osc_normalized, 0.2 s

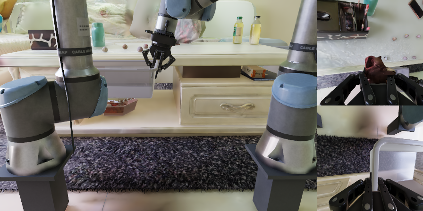R 321 22 -65, 0 24 -97, -1 97 24, 12. L 523 386 165, 11 -22 -97, -3 -98 22, 54. Camera -559 3 121, 94 0 -34, 0 -100 -1

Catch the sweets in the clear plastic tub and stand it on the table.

[-0.002, 0.098, -0.159, 0.000, 0.000, 0.000, 1.00, 0.000, 0.000, 0.000, 0.000, 0.000, 0.000, 0.69]
